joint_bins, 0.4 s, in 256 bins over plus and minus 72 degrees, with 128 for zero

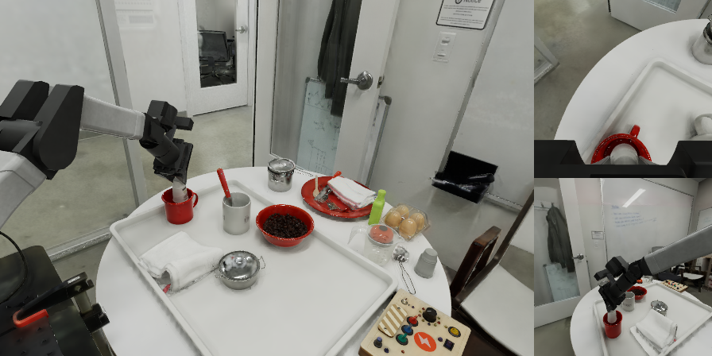R joints 32 153 125 -19 0 0, 538 334 133, 58 36 -73, 53 -85 0, 32. Camera 158 -375 590, 63 60 -49, 70 -71 4

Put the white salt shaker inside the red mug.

128 132 129 131 127 128 0
